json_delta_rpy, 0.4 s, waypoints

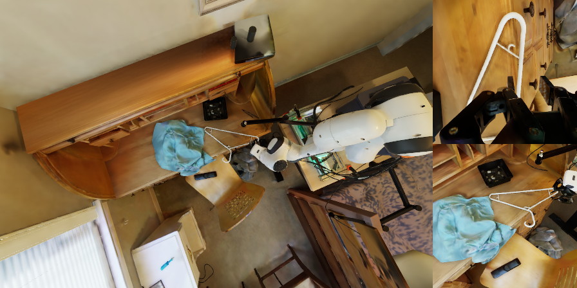R 435 -172 61, 1 -44 -90, 9 89 -44, 39. Camera 720 -140 1063, -6 -14 -99, -93 37 0

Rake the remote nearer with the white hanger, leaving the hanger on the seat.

{"arm": {"position": {"x": -2.6, "y": -19.2, "z": -40.8}, "rotation": {"roll": -0.1, "pitch": 0.0, "yaw": 0.0}, "grip": 0.39}}
